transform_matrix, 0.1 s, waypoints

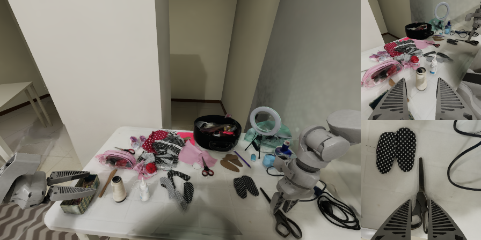R 206 -363 34, 0 0 -100, 10 -99 0, 42. L 209 349 171, 53 -63 -57, -76 -65 0, 79. Base. Camera -119 28 616, 87 0 -50, 1 -100 1
right matrix: 0.994 0.105 -0.003 0.206 0.105 -0.994 -0.002 -0.363 -0.004 0.002 -1.000 0.034; gripper: 0.042
left matrix: 0.369 -0.763 0.531 0.209 -0.436 -0.647 -0.626 0.349 0.820 0.000 -0.572 0.171; gripper: 0.079
base: 0.000 0.000 0.000

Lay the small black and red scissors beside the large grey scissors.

right matrix: 0.994 0.111 0.014 0.207 0.111 -0.994 0.000 -0.360 0.014 0.002 -1.000 0.047; gripper: 0.043
left matrix: 0.373 -0.764 0.527 0.209 -0.434 -0.646 -0.628 0.349 0.820 0.005 -0.572 0.171; gripper: 0.080
